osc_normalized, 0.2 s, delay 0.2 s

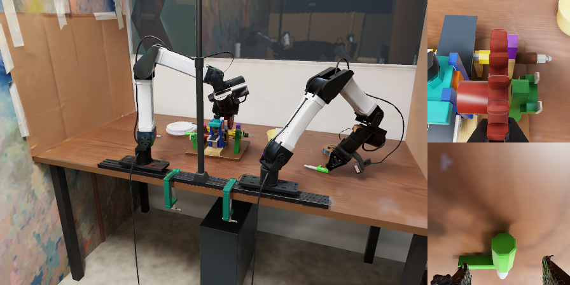R 245 -453 39, 5 51 -86, -97 23 8, 42. L 244 -27 203, 77 5 -64, 7 -100 0, 10. Camera -982 -405 575, 88 32 -36, 34 -94 0

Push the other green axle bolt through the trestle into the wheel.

[-0.001, 0.018, -0.037, -0.003, -0.002, 0.000, 0.09, 0.000, 0.000, 0.000, 0.000, 0.000, 0.000, 1.00]
